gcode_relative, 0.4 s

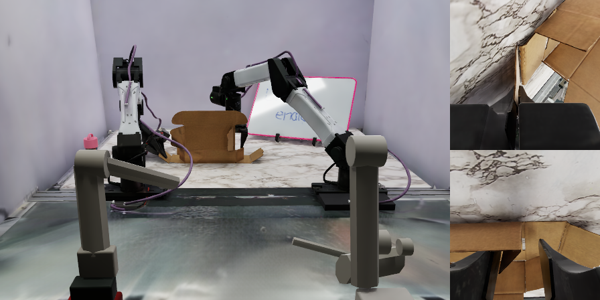R 357 8 31, 10 -2 -100, -2 -100 2, 45. L 319 258 18, -23 -74 -63, 0 -65 76, 1. Camera -1078 50 461, 96 -1 -29, -1 -100 0

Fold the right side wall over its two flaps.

T1 G91 G1 X-5.5 Y-5.6 Z-1.4 A0.0 B0.0 C0.0 S24.0
T2 G91 G1 X0.0 Y0.0 Z0.0 A0.0 B0.0 C0.0 S0.0
